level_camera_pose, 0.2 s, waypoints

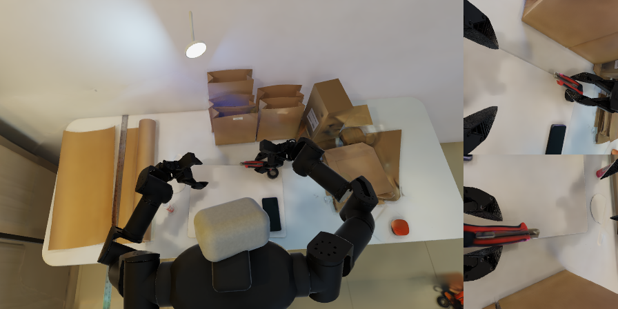R 99 1247 474, -57 82 5, 9 0 100, 43. L -139 1203 417, 63 74 21, 32 0 -95, 92. Camera 1317, -2 92 39, 100 2 0
R525812368443582505509500600043 L465801354563574521532500405092

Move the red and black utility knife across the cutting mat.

R512818363443582496493500600000 L465801354563574522532500405092
